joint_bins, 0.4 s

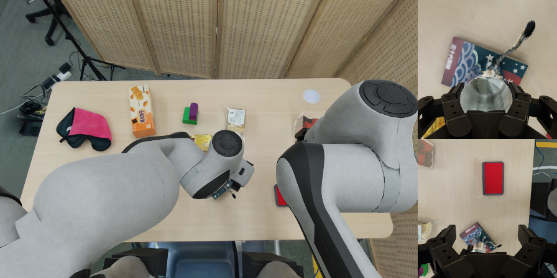R joints 1 -41 1 -154 0 112 45, 324 -244 305, -2 -2 -100, -100 -3 2, 85. L joints -20 9 -20 -145 7 154 30, 348 -53 81, 1 -1 -100, -86 51 -1, 61. Camera 163 -15 879, 37 1 -93, 3 -100 0

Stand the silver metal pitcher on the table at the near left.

128 128 128 128 128 128 128 255 128 126 128 128 127 126 129 62
